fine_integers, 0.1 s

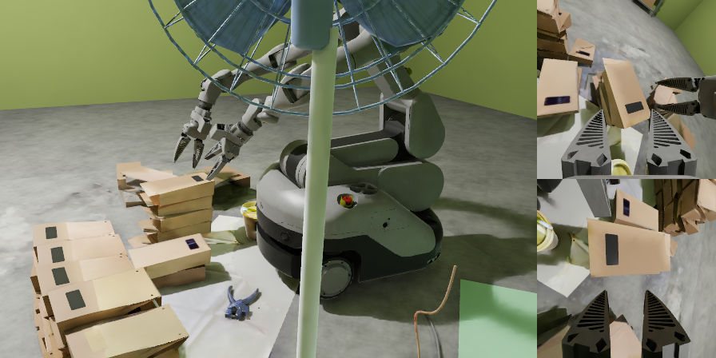R 521 -473 325, 41 6 -91, 90 11 41, 82. L 461 -299 350, 48 -49 -73, -17 -87 47, 101. Camera 862 1410 936, -33 -88 -34, -93 36 0
52102,-47316,32516,18739,21214,4673,8217,46099,-29859,34978,25185,-522,7122,10087

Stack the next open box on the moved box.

51527,-47859,32197,18727,21272,4526,8191,46209,-30271,35189,25171,-452,7122,10014
